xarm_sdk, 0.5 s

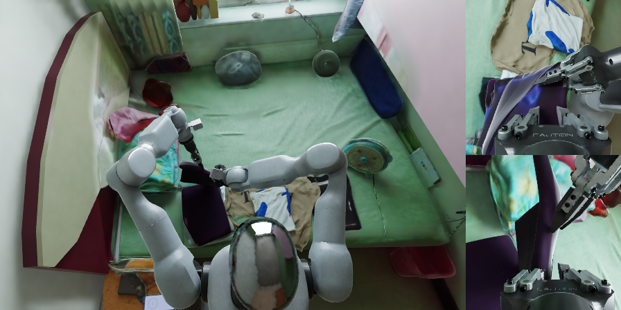R 507 169 352, 50 44 -75, 87 -31 39, 21. L 506 209 412, -31 -27 -91, -87 -31 39, 28. Camera -23 49 1462, 49 1 -87, -2 -100 -2
right.set_servo_cartesian([506.5, 168.6, 352.2, 152.3, -32.5, 85.9])
right.set_gripper_position(175)
left.set_servo_cartesian([506.3, 209.3, 412.4, 156.8, -8.0, -66.6])
left.set_gripper_position(239)

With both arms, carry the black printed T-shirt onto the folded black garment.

right.set_servo_cartesian([507.2, 168.0, 351.9, 152.2, -32.4, 85.9])
right.set_gripper_position(0)
left.set_servo_cartesian([505.2, 208.0, 413.8, 166.9, -9.5, -76.2])
left.set_gripper_position(351)
